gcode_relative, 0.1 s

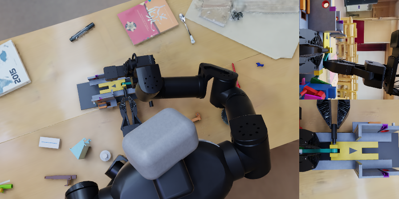R 390 -13 80, 3 17 -99, 99 -16 0, 8. L 335 36 86, 99 -16 0, -16 -99 -1, 11. Camera 96 24 1403, 15 -6 -99, -35 -94 0

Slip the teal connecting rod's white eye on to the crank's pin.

T1 G91 G1 X-1.3 Y0.6 Z-0.5 A0.0 B0.0 C0.0 S0.0
T2 G91 G1 X1.9 Y-0.1 Z0.4 A0.0 B0.0 C0.0 S0.0
